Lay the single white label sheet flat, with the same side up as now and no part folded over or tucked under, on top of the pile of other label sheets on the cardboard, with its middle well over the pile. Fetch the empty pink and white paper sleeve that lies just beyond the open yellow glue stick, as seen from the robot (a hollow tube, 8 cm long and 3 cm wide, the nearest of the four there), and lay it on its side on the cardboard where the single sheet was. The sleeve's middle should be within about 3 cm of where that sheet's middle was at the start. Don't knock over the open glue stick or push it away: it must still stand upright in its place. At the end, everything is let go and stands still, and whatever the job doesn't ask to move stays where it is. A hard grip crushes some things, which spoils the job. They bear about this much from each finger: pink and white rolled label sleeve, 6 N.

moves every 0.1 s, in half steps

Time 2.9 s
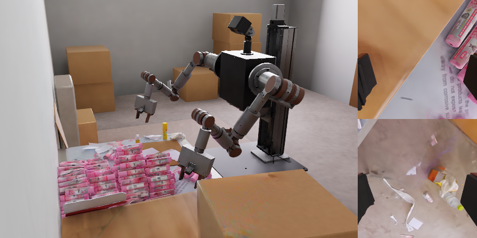C520 R435692775476597494415482550072e489665831 L510688564472596492418481553072e566670615

R507496470501504498463
R517492442500506494463
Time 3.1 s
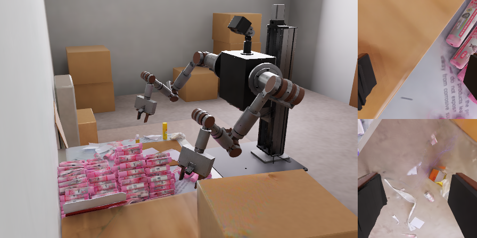C520 R435692773476597495417482552051e488665830 L510688564472596492418481553072e566670615

R524490413501508492484
R524486396501510492500
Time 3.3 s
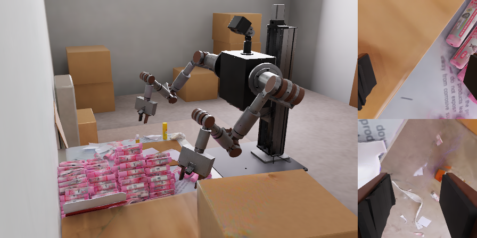C520 R438690762480598496419486557037e485665817 L510688564472596492418481553072e566670615

R526482384499510491500e470486395
R529480381499512491500e476480393
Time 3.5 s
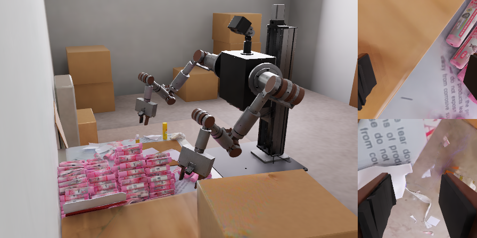C520 R440689752483598497421488560036e483664808 L510688564472596492418481553072e566670615

R528480383501512492500
R529480381499512491500
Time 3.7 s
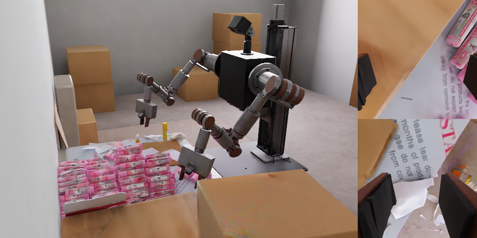C520 R444687737487599499425491566036e481661793 L510688564472596492418481553072e566670615

R529482381499512491500
R529482381499512491500
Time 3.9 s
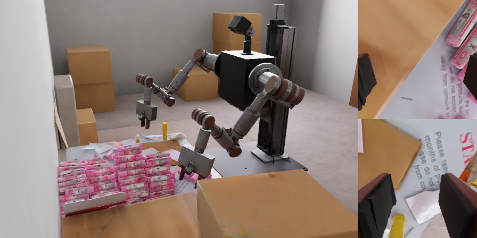C520 R446686724491600499429494570036e482658780 L510688564472596492418481553072e566670615

R531480381500512489500
R531480381500512489500e507450400
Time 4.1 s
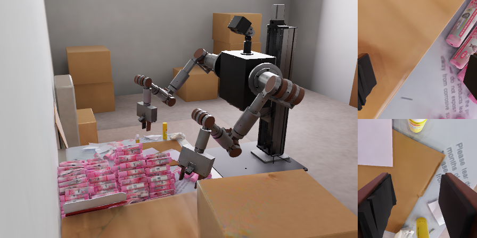C520 R449684715494600500432496574036e483655771 L510688564472596492418481553072e566670615

R530484383499512491500e510446408
R530488385499512491500
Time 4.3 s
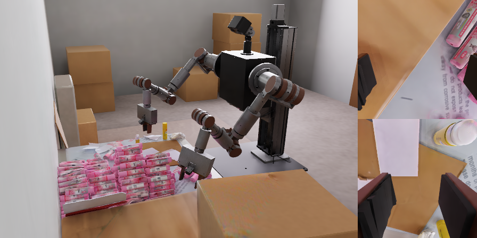C520 R452683699498600500438499578036e485648759 L510688564472596492418481553072e566670615

R526512401500504494500
R523534421
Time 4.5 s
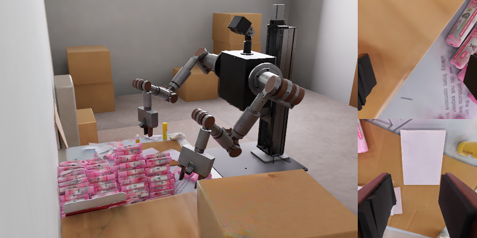C520 R455685688500600500439500579036e487644751 L510688564472596492418481553072e566670615

R516542457
R509544486
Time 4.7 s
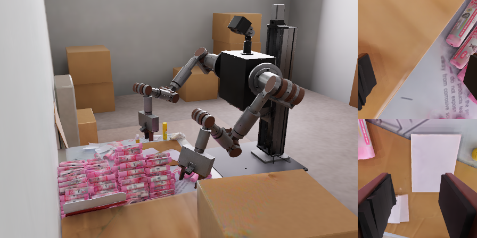C520 R456689685500600500438500579036e489643749 L510688564472596492418481553072e566670615

R503526497
R504506501
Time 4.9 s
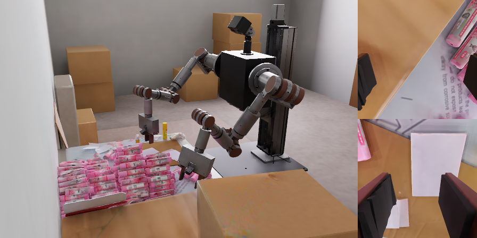C520 R456692685500600500439500579036e490644749 L510688564472596492418481553072e566670615

hold
hold
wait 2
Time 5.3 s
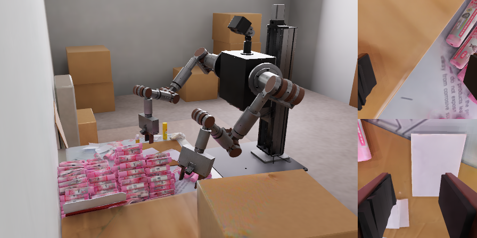C520 R456691685500600500438500579036e490644749 L510688564472596492418481553072e566670615

hold
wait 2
R506524500
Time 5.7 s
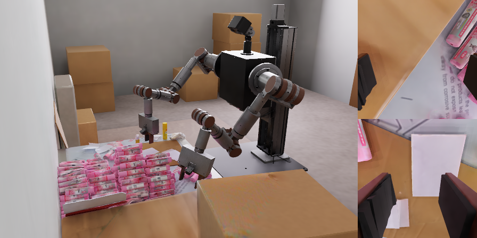C520 R456692684500600500438500579036e490645750 L510688564472596492418481553072e566670615

R515546501500502500500
R516560504
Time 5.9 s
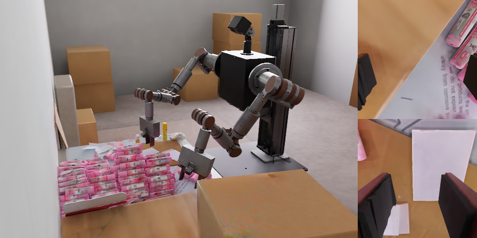C520 R457697685500600500439500579036e492647751 L510688564472596492418481553072e566670615

R514568503
R509556503
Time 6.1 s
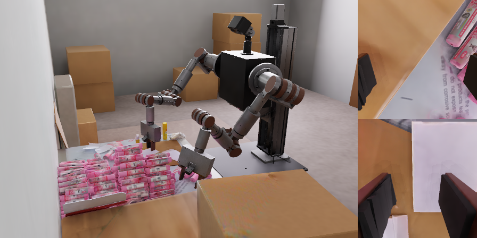C520 R458703685500600500439500579036e493649752 L510688564472596492418481553072e566670615

R506542502
R502528501
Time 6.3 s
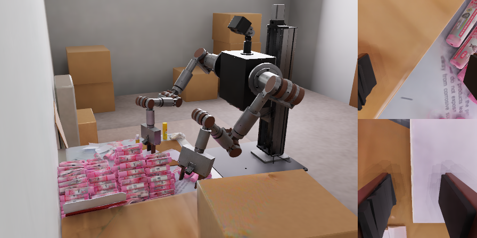C520 R458708685500600500439500579036e494651752 L510688564472596492418481553072e566670615

R502518501e492502510
R502508501e490500509
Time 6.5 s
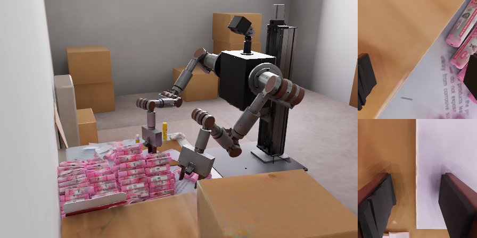C520 R460710685500600500438500579036e494651753 L510688564472596492418481553072e566670615

hold
hold
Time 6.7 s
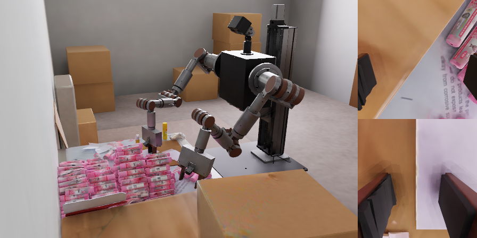C520 R460710685500600500438500579036e493651753 L510688564472596492418481553072e566670615

hold
R498500499500502500465
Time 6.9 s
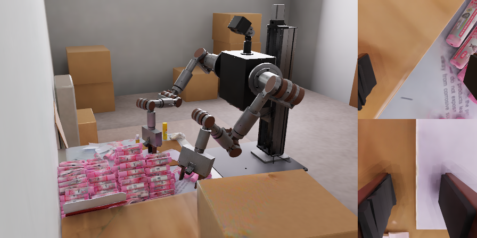C520 R460710685500600500439500579025e493651753 L510688564472596492418481553072e566670615

R500500500500502500465
R500500500500500500486
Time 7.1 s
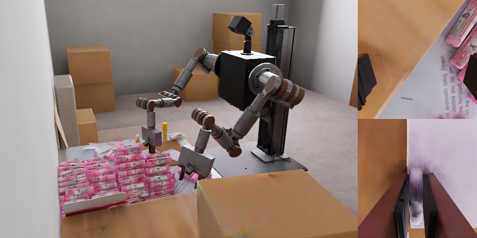C520 R459710685500600500439500579010e493651753 L510688564472596492418481553072e566670615

R500500500500500500491
R500500500500500500491
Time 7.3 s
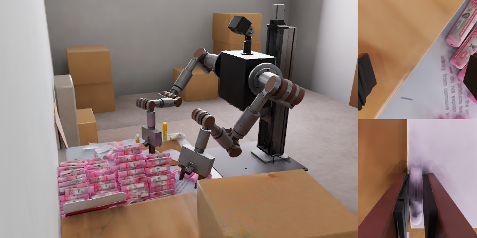C520 R459710685500600500439500579010e493651753 L510688564472596492418481553072e566670615

R500500500500500500491
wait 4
R499472502
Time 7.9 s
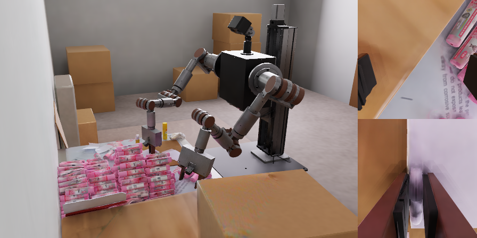C520 R459710685500600500439500579010e493651753 L510688564472596492418481553072e566670615

R496442505
R494436504500474500491
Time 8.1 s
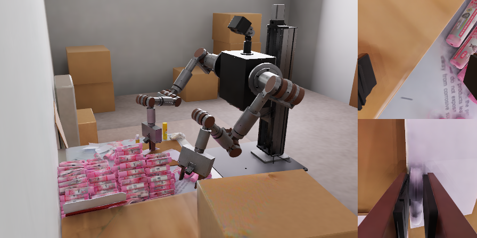C520 R460703686501600501436500576010e492650753 L510688564472596492418481553072e566670615

R495440502499448502491
R502440501497442501491
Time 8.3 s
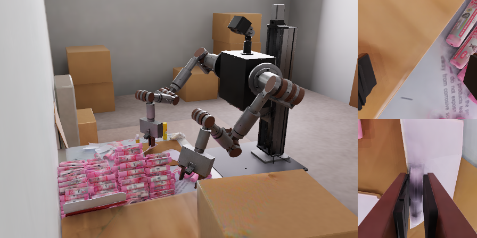C520 R460697686501600500421500561010e489647754 L510688564472596492418481553072e566670615

R510444497500442500491
R524454492500442500491
